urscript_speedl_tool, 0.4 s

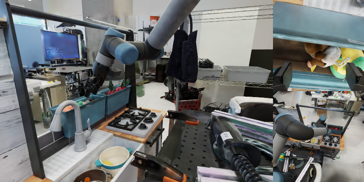R -212 194 715, -43 90 6, -23 -5 -97, 62. Camera 502, 0 25 97, 100 0 0

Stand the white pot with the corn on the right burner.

speedl(in_tool([0.031, 0.041, -0.134, 0.00, 0.00, 0.00]), a=5)
rq_move(68)
